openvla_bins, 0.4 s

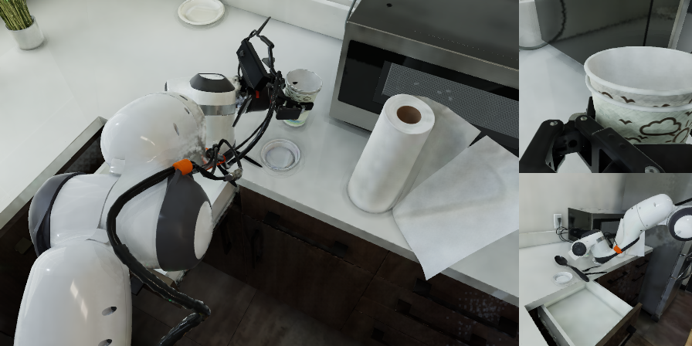R 113 -194 1011, 91 -9 40, 33 76 -56, 78. Camera 794, 0 -58 -82

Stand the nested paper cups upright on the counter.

126 130 129 128 129 128 227
